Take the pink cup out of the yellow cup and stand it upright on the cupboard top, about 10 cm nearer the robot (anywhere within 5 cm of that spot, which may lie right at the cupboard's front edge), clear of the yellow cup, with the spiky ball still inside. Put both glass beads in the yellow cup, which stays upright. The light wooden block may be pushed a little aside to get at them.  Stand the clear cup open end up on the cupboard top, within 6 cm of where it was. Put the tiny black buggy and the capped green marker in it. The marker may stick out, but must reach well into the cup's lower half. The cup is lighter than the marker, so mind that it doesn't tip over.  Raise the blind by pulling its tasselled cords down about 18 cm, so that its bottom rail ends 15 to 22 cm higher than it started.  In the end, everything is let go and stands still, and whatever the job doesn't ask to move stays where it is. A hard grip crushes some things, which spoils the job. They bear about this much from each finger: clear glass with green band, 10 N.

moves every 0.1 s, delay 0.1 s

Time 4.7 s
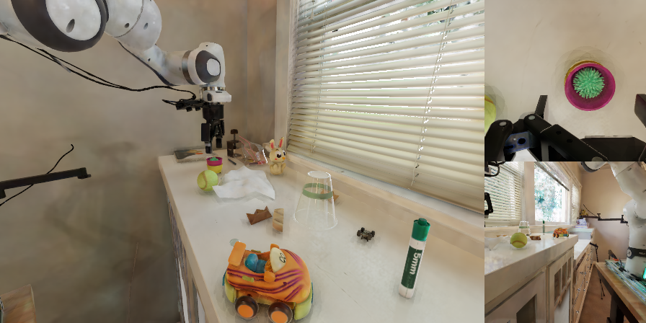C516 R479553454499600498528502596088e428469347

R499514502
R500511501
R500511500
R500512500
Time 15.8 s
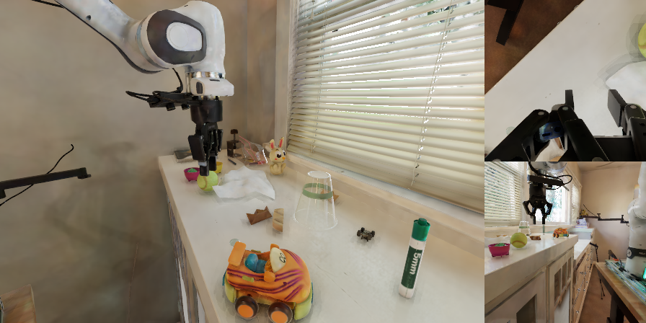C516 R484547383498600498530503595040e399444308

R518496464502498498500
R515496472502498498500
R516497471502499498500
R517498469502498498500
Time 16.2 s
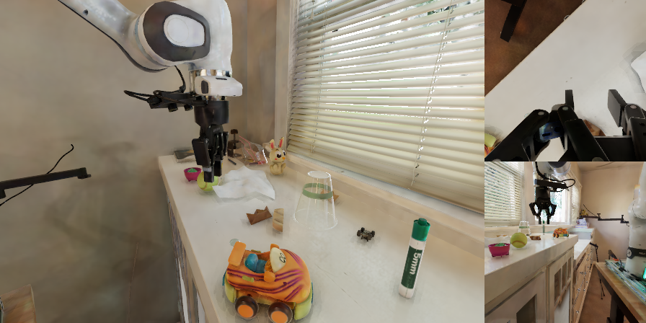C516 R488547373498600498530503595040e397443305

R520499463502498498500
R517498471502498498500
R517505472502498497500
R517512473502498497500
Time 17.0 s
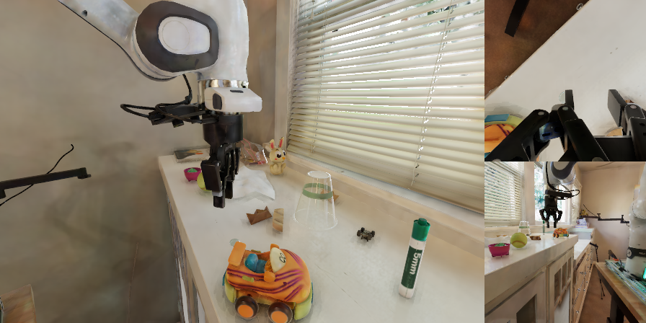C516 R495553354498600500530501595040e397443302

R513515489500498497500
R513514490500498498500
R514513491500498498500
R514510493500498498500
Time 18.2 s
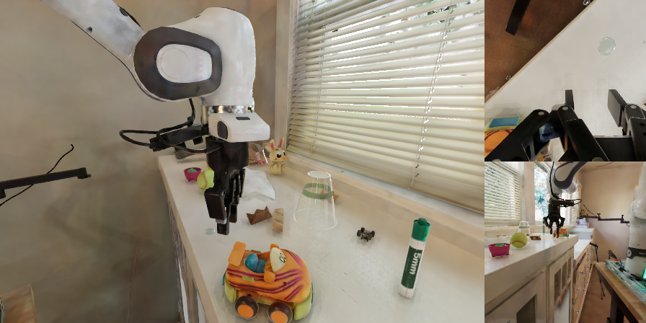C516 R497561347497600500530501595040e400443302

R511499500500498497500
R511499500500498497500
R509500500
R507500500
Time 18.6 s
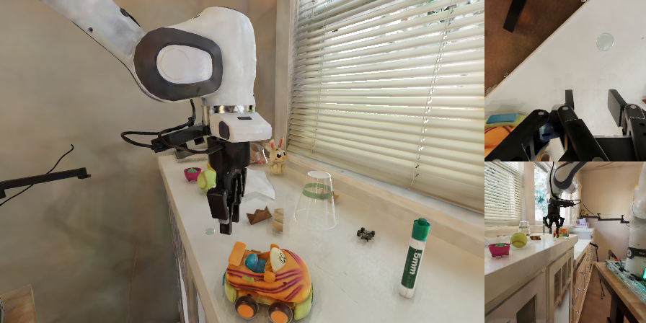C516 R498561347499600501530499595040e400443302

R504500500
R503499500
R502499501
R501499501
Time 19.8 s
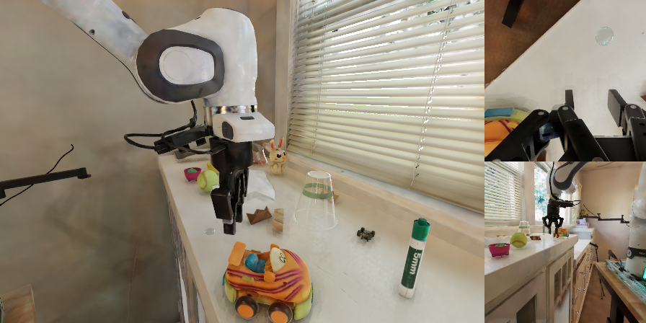C516 R499561348501600500528499596040e400443303

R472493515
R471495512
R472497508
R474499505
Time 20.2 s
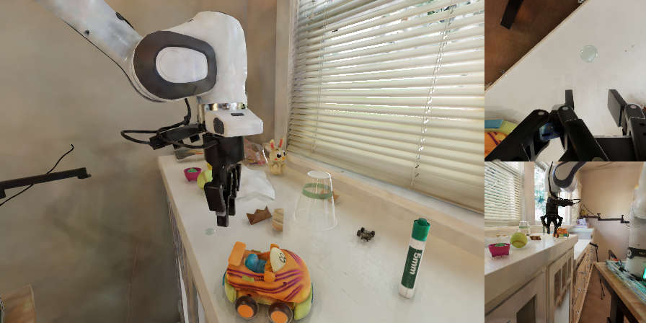C516 R496561353501600500527500596040e399443303

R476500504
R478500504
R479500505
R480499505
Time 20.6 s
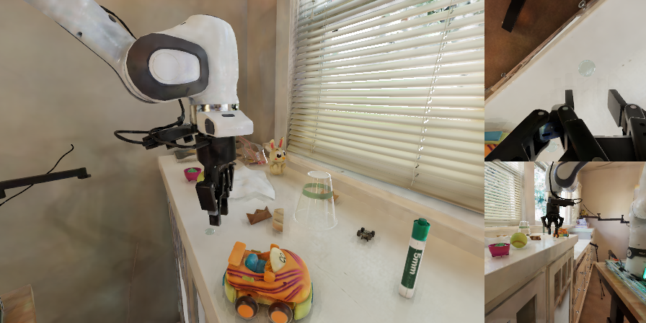C516 R492561354501600499527501596040e397443303

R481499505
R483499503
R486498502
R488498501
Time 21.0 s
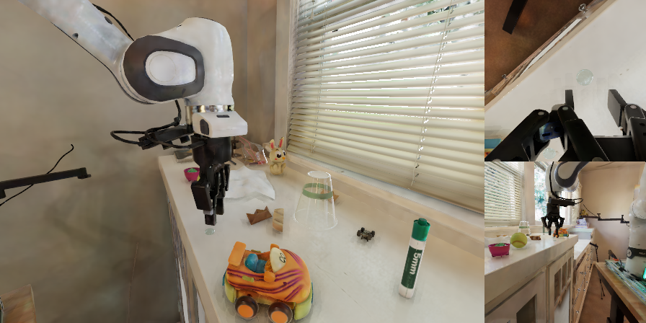C516 R490562356500600499527501596040e396443303

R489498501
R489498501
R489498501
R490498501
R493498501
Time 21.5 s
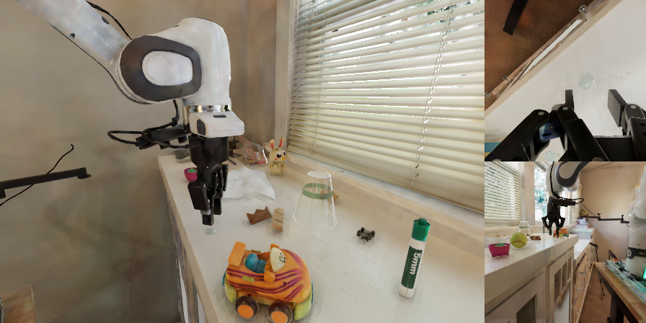C516 R488562356500600499528501596040e395443302

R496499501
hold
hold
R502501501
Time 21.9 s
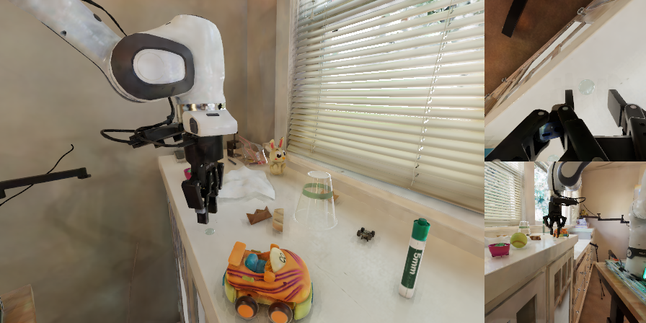C516 R486561356501600500529500596040e393443301

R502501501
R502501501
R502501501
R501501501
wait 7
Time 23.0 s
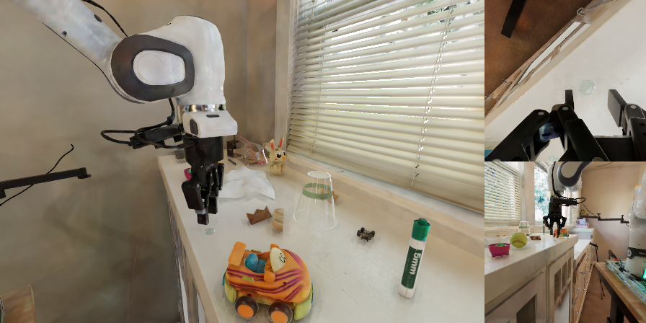C516 R486561356500600500529499596040e393443301

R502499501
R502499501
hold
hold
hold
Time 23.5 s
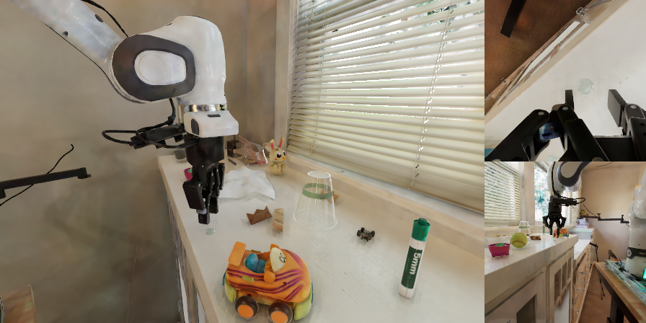C516 R487561356501600501529499596040e393443301

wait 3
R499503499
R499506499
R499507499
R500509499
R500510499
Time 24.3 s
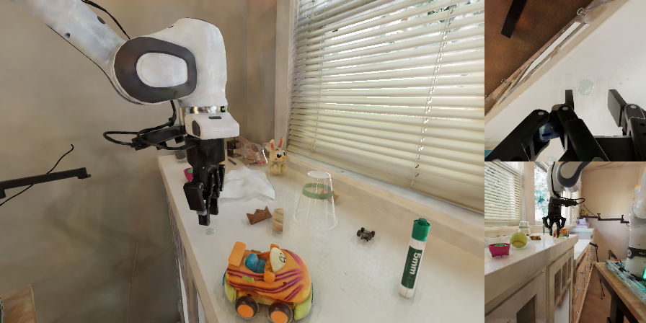C516 R487562356500600500529500596040e394443302

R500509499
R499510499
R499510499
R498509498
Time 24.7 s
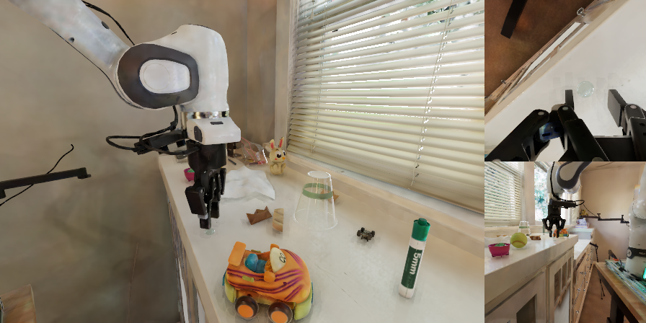C516 R487565356500600500529500596040e396443302

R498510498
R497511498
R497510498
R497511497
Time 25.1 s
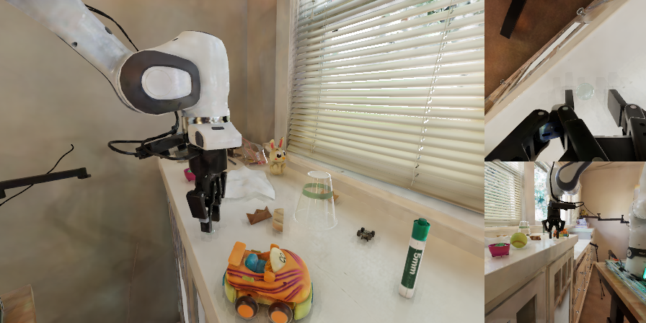C516 R487567357500600500529500596040e397443303

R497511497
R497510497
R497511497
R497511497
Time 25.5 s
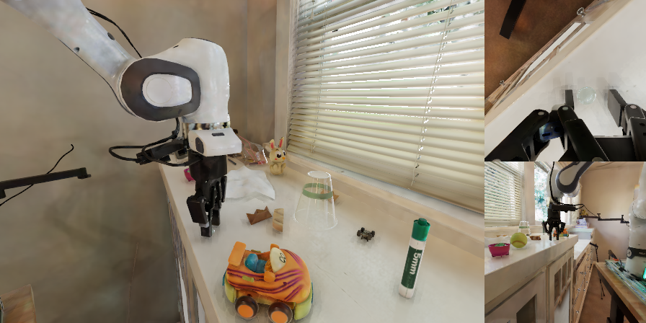C516 R487569357499600500529500596040e399443304

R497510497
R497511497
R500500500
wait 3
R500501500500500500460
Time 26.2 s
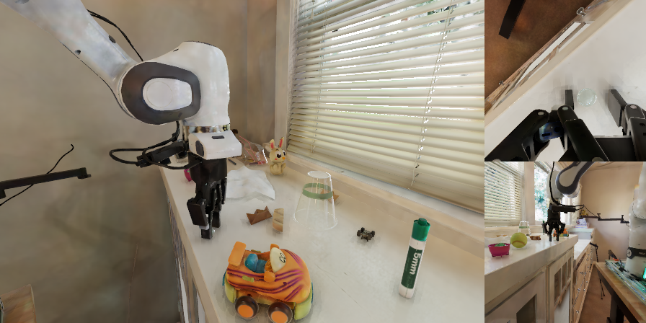C516 R487570357500600500529500596040e399443304

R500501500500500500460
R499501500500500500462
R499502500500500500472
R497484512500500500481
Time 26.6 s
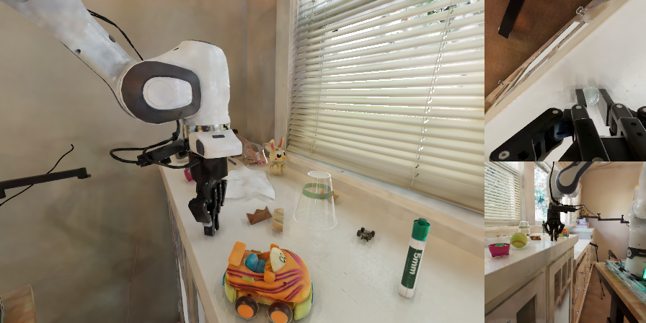C516 R488570357500600501529499596019e399443304

R496466525500500500481
R495449538500500501481
R493437545
R491439552
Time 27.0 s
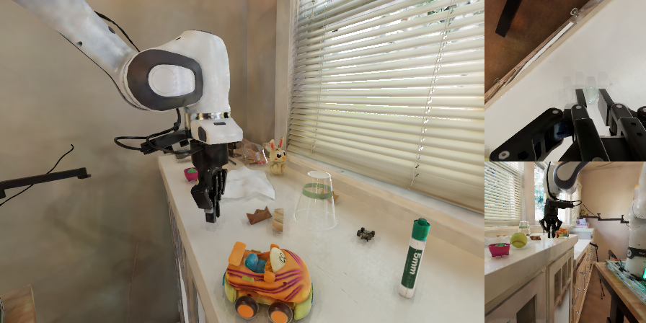C516 R488563364500600501527499596019e398443304

R490445555
R490462554498503501490
R492477552498503502490
R494488549498503502490
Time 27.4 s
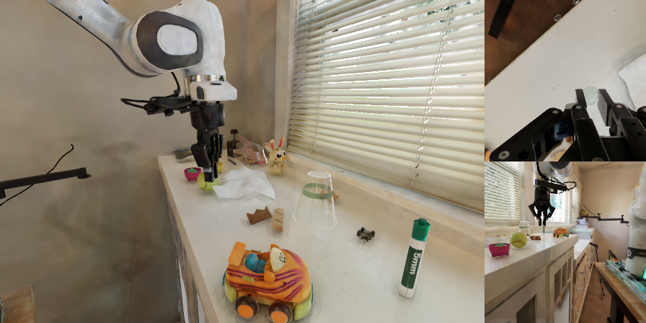C516 R485547380502600502526498596019e397443306

R497496548498502502490
R498499547497502502490
R499499547497502502490
R499499548497502501490
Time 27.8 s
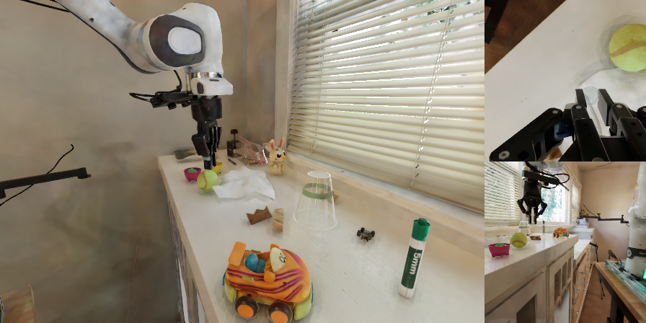C516 R483546395501600503527497596019e402444311

R500498547496502501490
R500498547496502500490
R501498547496502500490
R501498547496502500490
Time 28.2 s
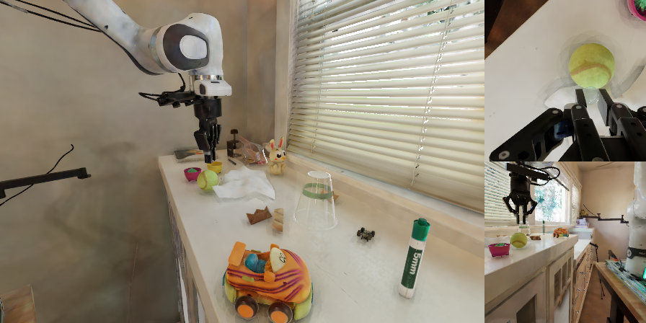C516 R481546410500600504527497596019e408447317

R501498547496502500490
R502498547496503500490
R502498548496503499490
R502499548496502499490
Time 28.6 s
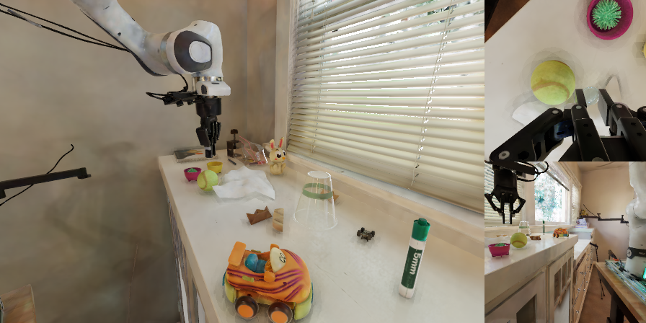C516 R479546425499600504527497596019e415451325

R502502548496502499490
R502504548496502499490
R503506547496502499490
R503514541496503499490
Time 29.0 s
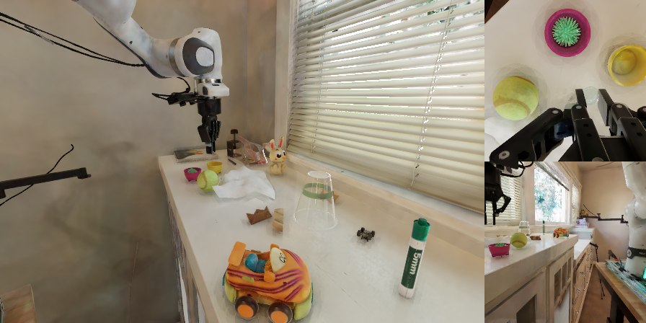C516 R478547439499600503526497596019e420457334

R504519534496503499490
R505521526496503499490
R506515515497502499490
R506512510497502499490
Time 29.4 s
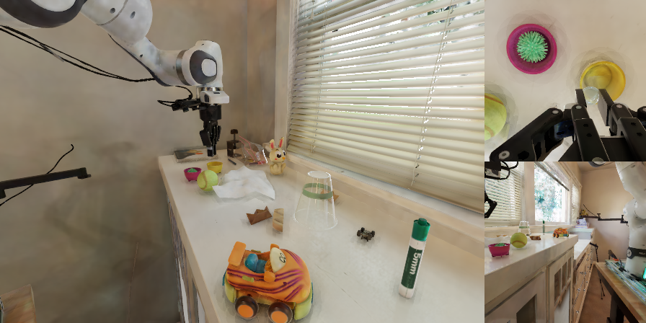C516 R477553450498600502527498596019e425463342

R506509507497502498490
R505507506497502498490
R504507505497502498490
R503507504497502498490
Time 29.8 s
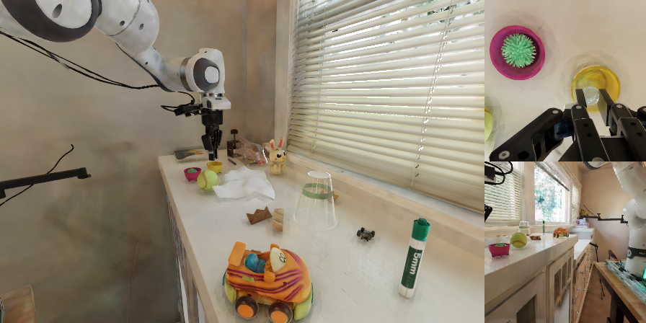C516 R478557452498600502527499596019e427467345

R504507504497502497490
R504506504497502497490
R504506504498502497490
R504505503498502497490
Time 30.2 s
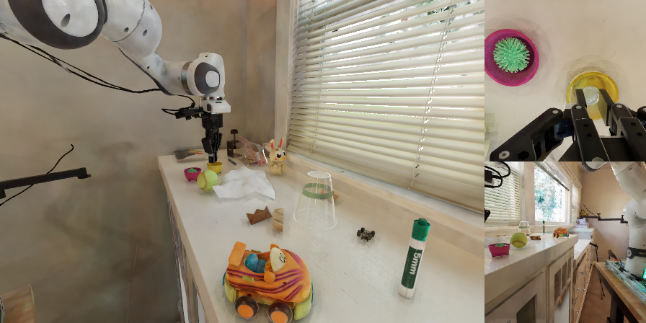C516 R477560454497600502527499596019e427469346

R505502501498502497490
R506500501498503497490
R506498501498503497490
R506498500498502497490
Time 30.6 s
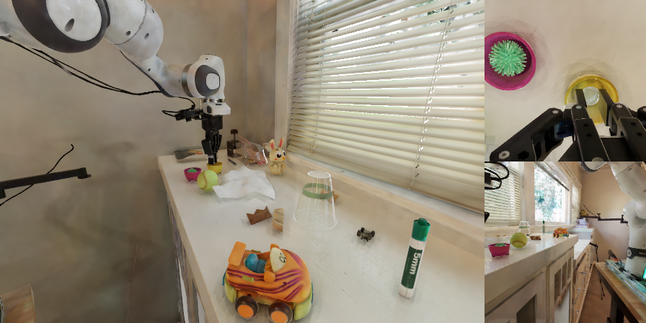C516 R477561455497600501527500596019e428469347

R506498499498502497490
R504499499498502497490
R502499498
R501499498
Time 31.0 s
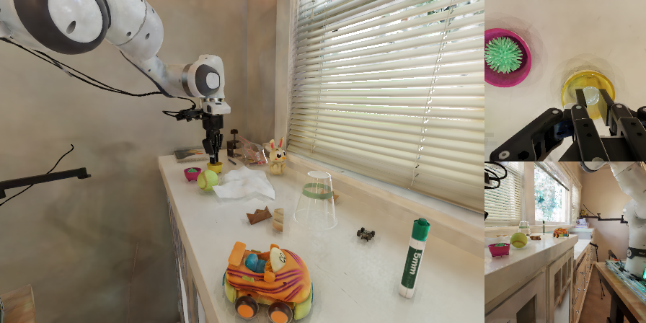C516 R478561455500600501528499596019e428470348

R500500497
R500500498
hold
hold
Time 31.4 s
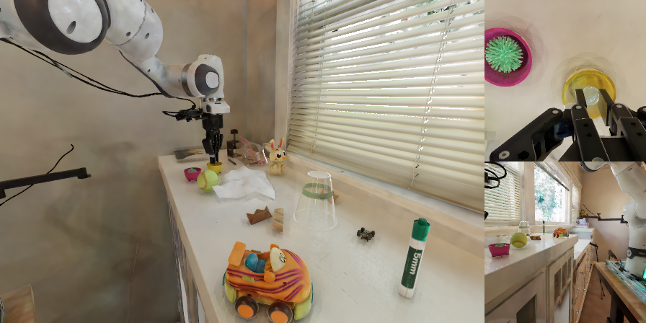C516 R478560455500600500529500596019e427470348

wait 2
R500504500
R500508501
R501508501500499501514
R501506501
R501503501
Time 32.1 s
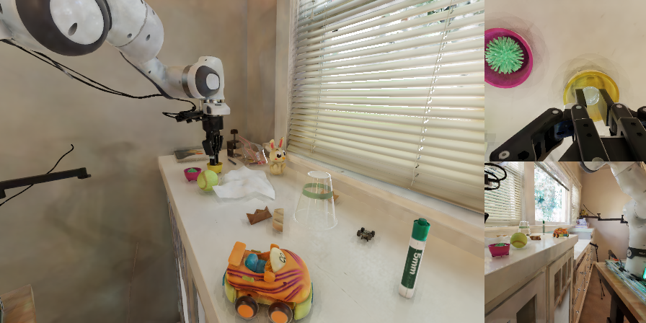C516 R478562454500600499529501596023e428470348

R501500501501499500496
R503482493501491500490
R505466484501483500492
R508456472501477500518
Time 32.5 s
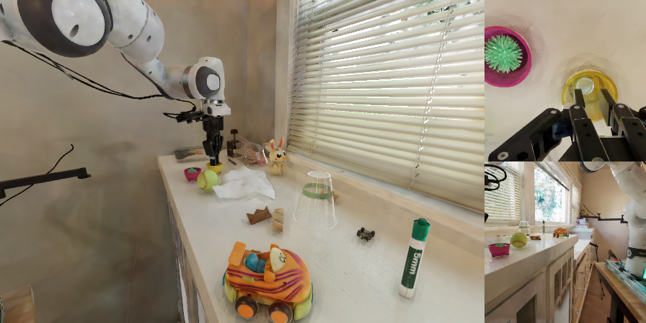C516 R479561454500600499526501597022e428470348

R509451461501474500518
R508462452501473501516
R505476445500474501507
R499490450500479502500
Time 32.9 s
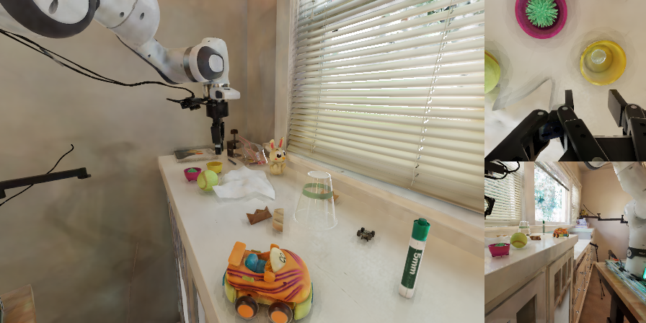C516 R485549447502600500503500600041e427465342

R497497450500480503500
R496500450501479503500
R496500455502481502500
R498500453503480502500
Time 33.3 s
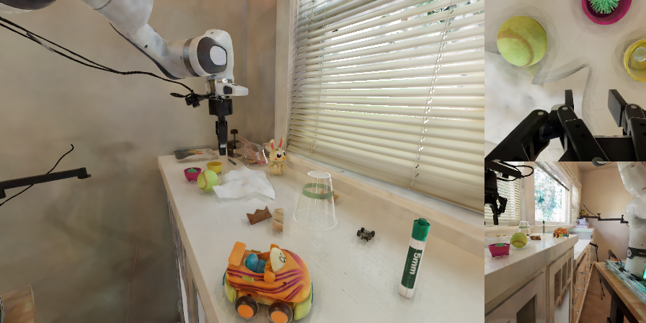C516 R488547433501600497483503598041e425459334

R499499451504479501500
R498499455504481501500
R499499453504481501500
R500499451503480501500
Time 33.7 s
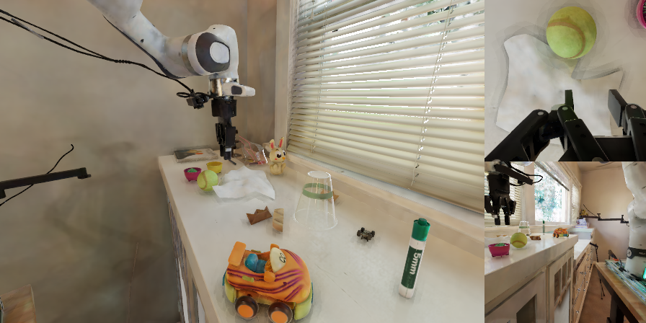C516 R491547421500600497464503593041e422455328

R499499456503481501500
R500499454503481501500
R501499453504480500500
R501500456504481500500
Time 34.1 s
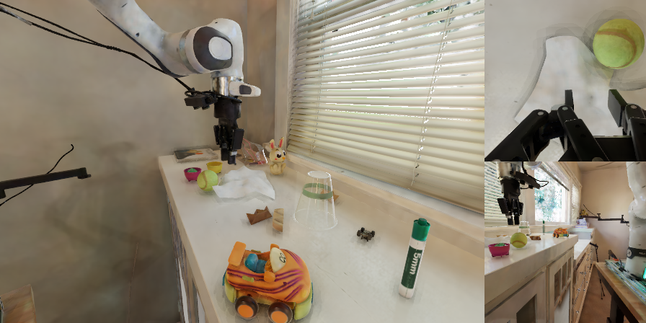C516 R494547408499600496447503585041e419451322

R502499454504481500500
R503499452504480500500
R502499457504482500500
R503499455504481500500
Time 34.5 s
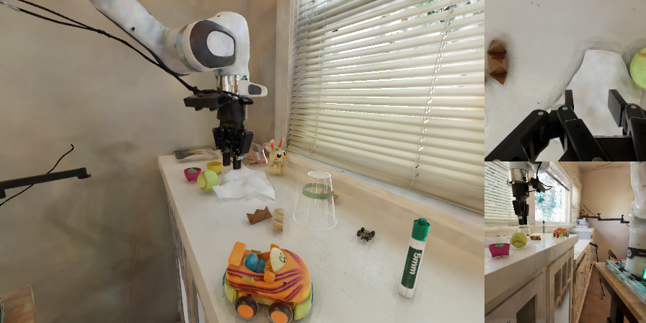C516 R497547396499600496432502574041e415448317

R503500454504480499500
R502500459504482499500
R503500457504481499500
R503499456504480499500
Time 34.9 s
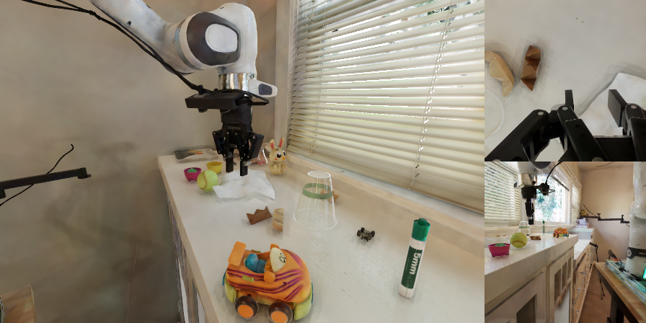C516 R501547383499600496420501560041e412447313

R503499459504482499500
R504499457505481499500
R504499456505480499500
R503500460505482499500
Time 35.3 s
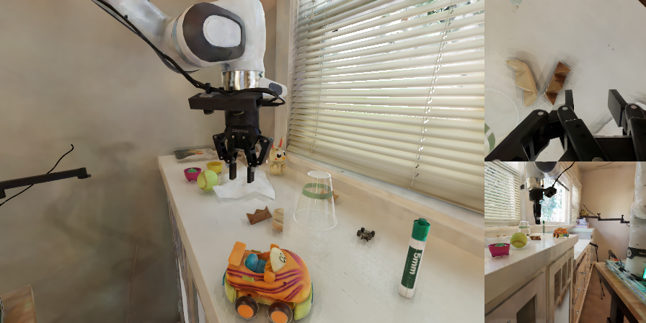C516 R504547370499600496410500544041e409445310

R504501459504481499500
R504501458504480499500
R504501463504482498500
R504508463504485498500
